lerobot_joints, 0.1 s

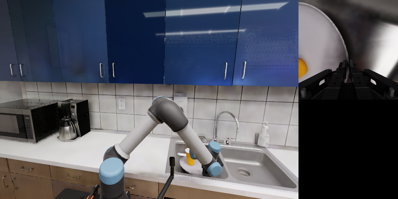R joints -248 -46 98 -143 -71 3, 442 -508 -76, 31 11 -94, -89 -32 -33, 6. Camera -582 -308 681, 96 20 -20, 21 -98 0
{"j1.pos": -247.5, "j2.pos": -46.0, "j3.pos": 98.2, "j4.pos": -143.3, "j5.pos": -70.9, "j6.pos": 2.7, "grip.pos": 7}

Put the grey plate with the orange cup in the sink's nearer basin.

{"j1.pos": -247.5, "j2.pos": -43.8, "j3.pos": 98.4, "j4.pos": -145.4, "j5.pos": -70.9, "j6.pos": 2.7, "grip.pos": 0}
